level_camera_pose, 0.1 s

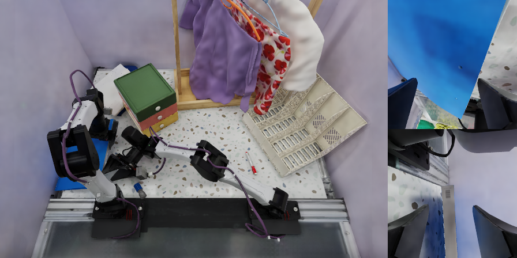R -332 887 280, -55 9 -83, -28 -96 8, 65. L -402 886 420, -24 97 -4, 97 24 1, 87. Camera 968, 0 87 49, 100 0 0
R417722320445509417472404508065 L400722355476597496597524501087

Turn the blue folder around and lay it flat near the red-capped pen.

R417721320445509417475403506066 L396720354470595495595530500087
